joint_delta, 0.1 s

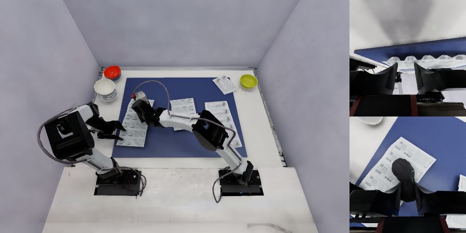R joints 61 135 106 -12 24 18, 341 192 60, 68 39 -63, 51 -86 2, 36. L joints 24 95 51 -55 16 -57, 219 314 38, -3 -33 -94, 99 -13 1, 50. Camera -113 14 851, 48 0 -88, 0 -100 0

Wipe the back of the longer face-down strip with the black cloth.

R438561568502401416490 L499509490507479500499
